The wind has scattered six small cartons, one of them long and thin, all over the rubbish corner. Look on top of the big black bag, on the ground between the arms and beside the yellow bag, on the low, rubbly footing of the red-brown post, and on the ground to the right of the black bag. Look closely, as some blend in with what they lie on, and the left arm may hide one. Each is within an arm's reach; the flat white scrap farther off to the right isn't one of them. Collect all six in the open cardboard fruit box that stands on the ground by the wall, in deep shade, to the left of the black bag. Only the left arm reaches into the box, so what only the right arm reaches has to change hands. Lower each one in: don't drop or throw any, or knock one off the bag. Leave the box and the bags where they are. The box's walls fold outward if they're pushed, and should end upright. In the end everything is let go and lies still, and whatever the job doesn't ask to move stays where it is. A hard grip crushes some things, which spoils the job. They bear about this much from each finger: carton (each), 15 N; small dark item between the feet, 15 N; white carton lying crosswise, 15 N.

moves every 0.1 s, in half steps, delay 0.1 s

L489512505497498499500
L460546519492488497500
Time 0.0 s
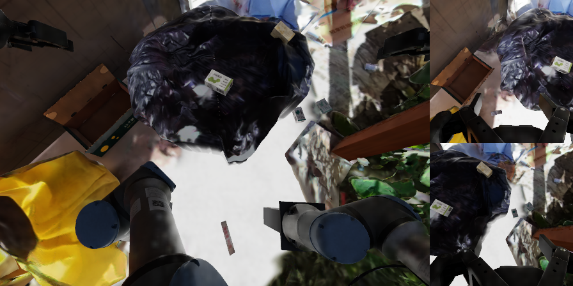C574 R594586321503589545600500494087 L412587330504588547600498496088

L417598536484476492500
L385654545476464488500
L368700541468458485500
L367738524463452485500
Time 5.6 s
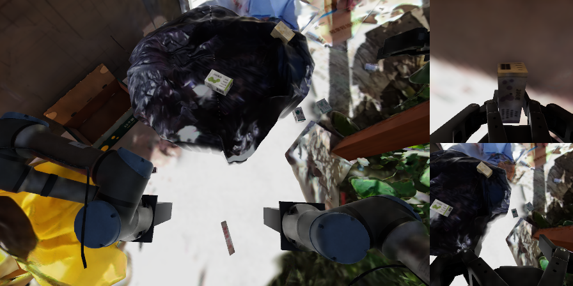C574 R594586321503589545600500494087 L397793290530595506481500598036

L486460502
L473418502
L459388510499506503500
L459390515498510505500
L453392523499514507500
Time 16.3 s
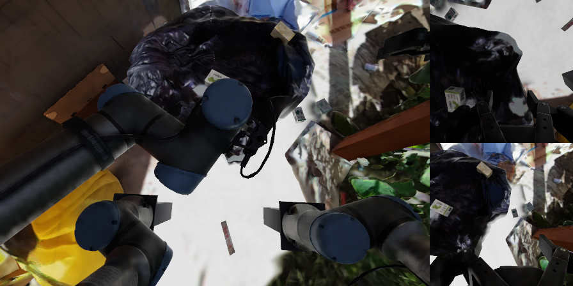C574 R594586321503589545600500494087 L511648299504598518450517415056

L611658470488526496500
L608672452486528497500
L598682434487530495500
L584692414485532495500
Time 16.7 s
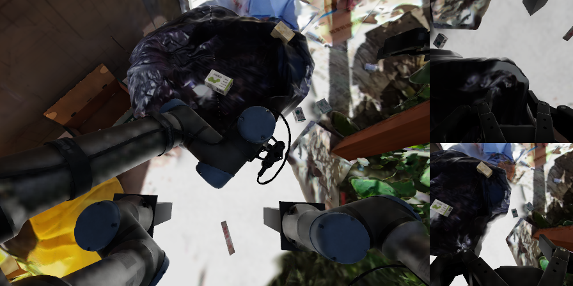C574 R594586321503589545600500494087 L531678292509599508437512424056

L568696397486532497500
L550698380484530498500
L530694369486530497500
L509688358486530497500
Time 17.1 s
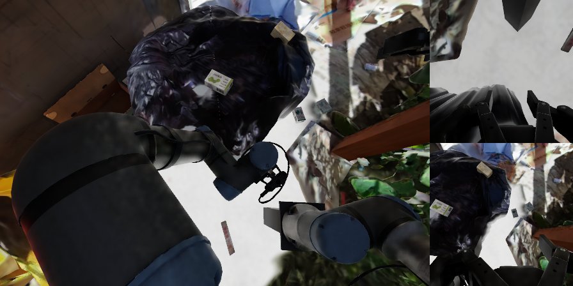C574 R594586321503589545600500494087 L542714272512599497423508436056

L489678351486530497500
L468668349485528500500
L450654352487528499500
L437638357487526499500
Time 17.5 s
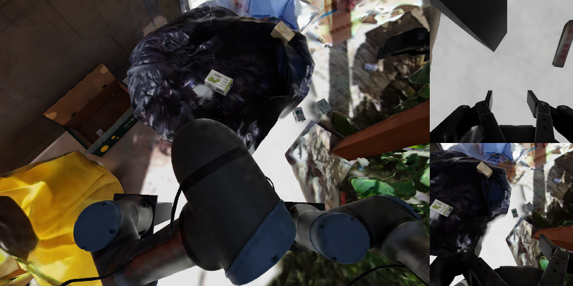C574 R594586321503589545600500494087 L538745245512598486413504451056

L427620364488524498500
L421604375489522500500
L418588389489520500500
L421572403489518500500
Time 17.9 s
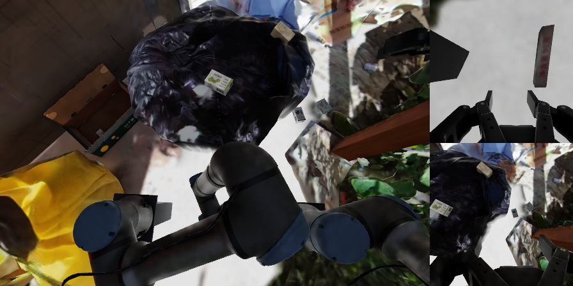C574 R594586321503589545600500494087 L525765222510597478407502464056

L427556417491514499500
L439542434494512500500
L453530454496508502500
L469518472498506501500
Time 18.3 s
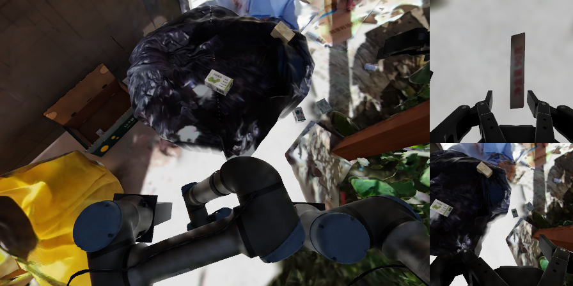C574 R594586321503589545600500494087 L513774209508596472404500471056

L486508486
L494502496
hold
hold
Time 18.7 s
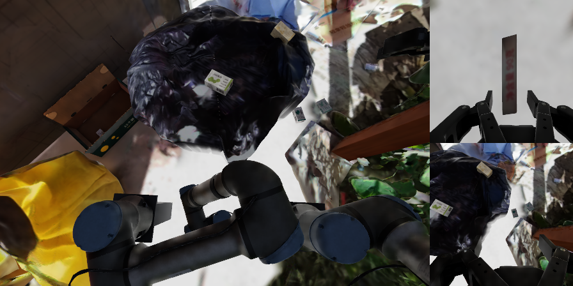C574 R594586321503589545600500494087 L512775209508596472404500472056

hold
L499536503
L494602507
L490630508
L491586504
L496526502
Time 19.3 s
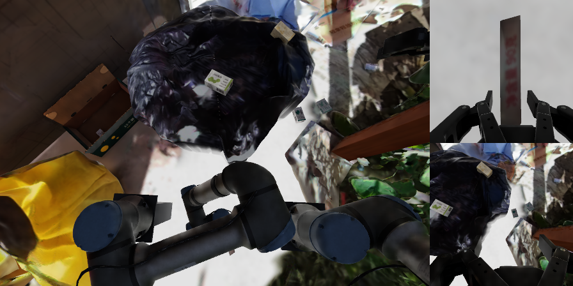C574 R594586321503589545600500494087 L510792209508596472404500472056

hold
hold
hold
L502500499500500500475
L502500499500500500475
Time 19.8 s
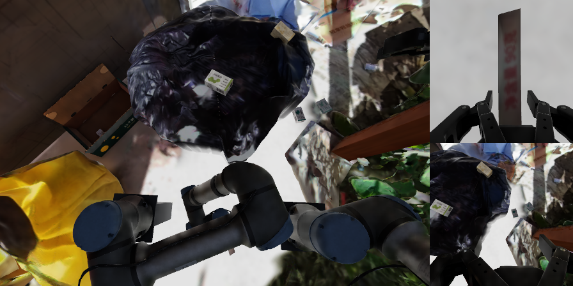C574 R594586321503589545600500494087 L510792209508596472404500472056

L502500499500500500476
L500500500500500500491
hold
hold
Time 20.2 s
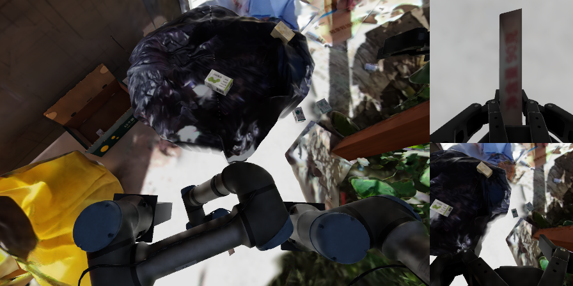C574 R594586321503589545600500494087 L510792209508596472404500472032

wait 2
L507454506
L512408514
L523376530499490503500
L527382541500482504500
L532388552500476504500
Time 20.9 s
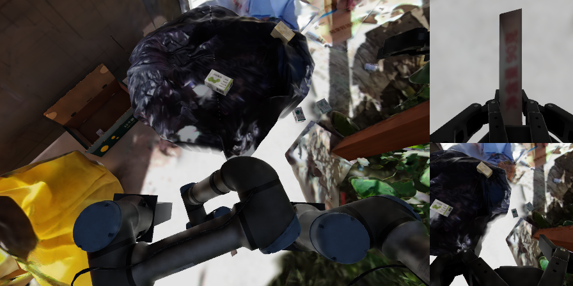C574 R594586321503589545600500494087 L514774214508596472406499467032

L532392558500476504500
L529396566500476504500
L526396569500476506500
L520398574500476506500
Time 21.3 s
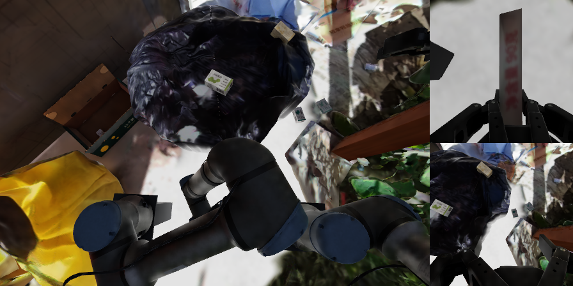C574 R594586321503589545600500494087 L520752227509596474412495452032

L517398577500476506500
L507400579500476504500
L500400580500478504500
L488402581500478504500
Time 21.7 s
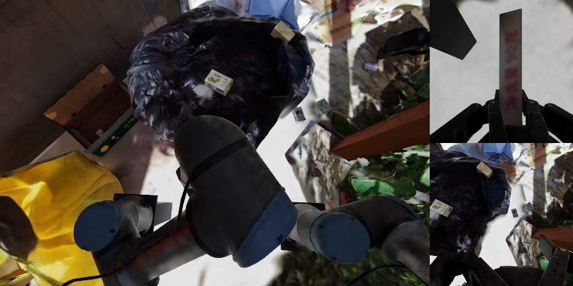C574 R594586321503589545600500494087 L521736239510596475420493441032

L483402580500478506500
L472404580500476506500
L467404578500476506500
L456406577500476504500
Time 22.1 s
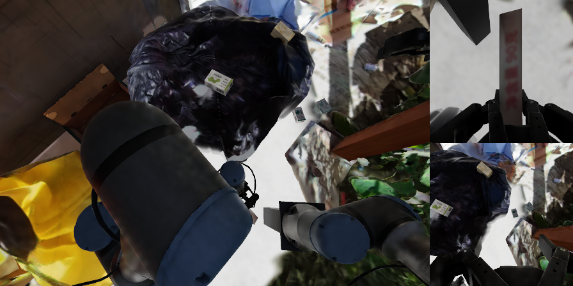C574 R594586321503589545600500494087 L517718254510597476429490430032

L451408574500478504500
L443410573500476504500
L440412570500476506500
L432414567500476506500
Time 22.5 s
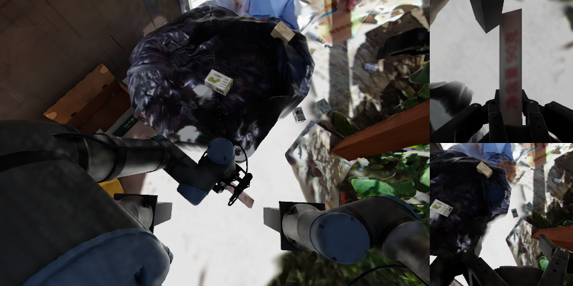C574 R594586321503589545600500494087 L508702267510597478441488420032

L429416564500478506500
L424418563500478504500
L424418562500478504500
L418420559500476504500
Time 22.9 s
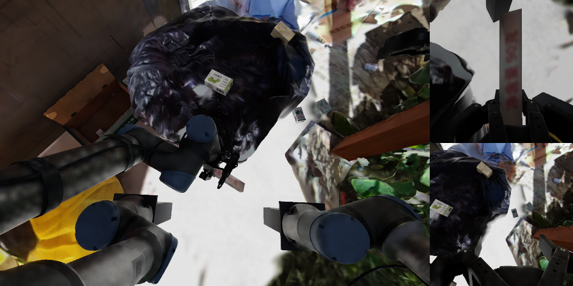C574 R594586321503589545600500494087 L494687278510597479453486413032

L415420556500476506500
L412424553500476506500
L409426552500478506500
L406428551500478504500
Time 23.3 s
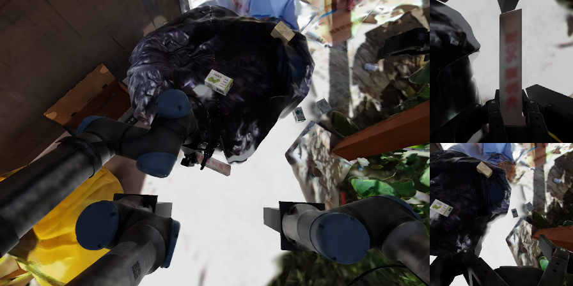C574 R594586321503589545600500494087 L479672288509598480467484407032

L405428548500478504500
L439454529501484502500
L475480512501492502500
hold
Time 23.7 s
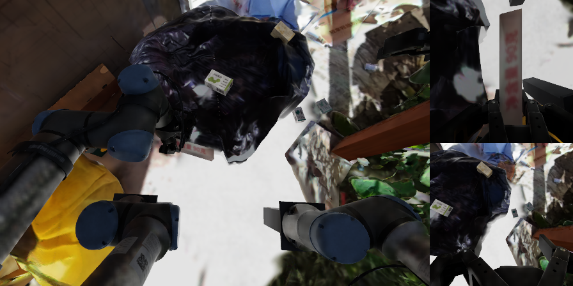C574 R594586321503589545600500494087 L467663294510598481477484404032

hold
hold
hold
L491496515
L468484554502496499500
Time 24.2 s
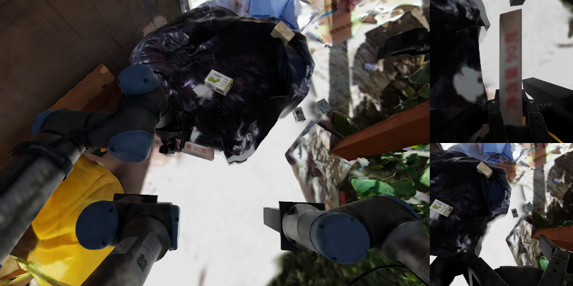C574 R594586321503589545600500494087 L466663296510598482478484404032

L430470609503492501500
L382458656503488503500
L335454682503486503500
L287454687503482503500
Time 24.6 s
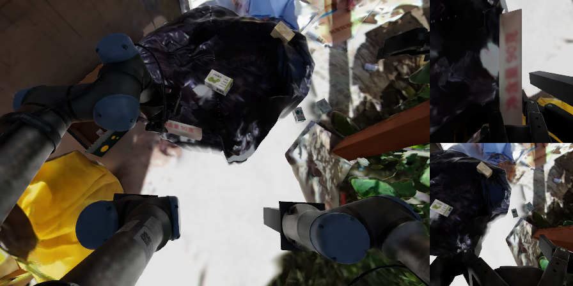C574 R594586321503589545600500494087 L448656319509598484484486402032

L246462671503480503500
L327478601502488504500
L316484578501488502500
L297488564501488502500
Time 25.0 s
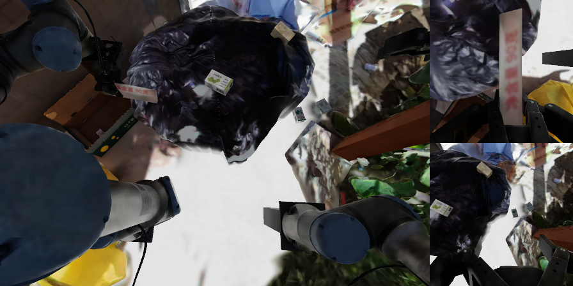C574 R594586321503589545600500494087 L407650345509599487494487401032

L234488568502484504500
L291496534499490503500
L365500514499494503500
L441500503
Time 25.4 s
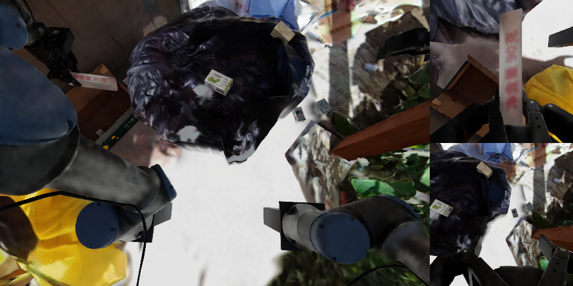C574 R594586321503589545600500494087 L373649352508599487501487401032

L485502500
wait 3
L495504504500498500500
L482518520502494499500
L465540540504488498500
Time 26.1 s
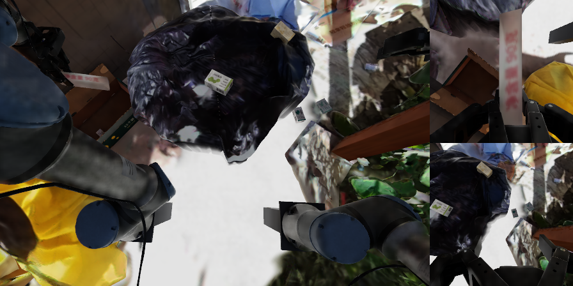C574 R594586321503589545600500494087 L369651354508599488503488401032

L446564563506482498500
L430588578506478498500
L418614590507472497500
L409640595507468497500
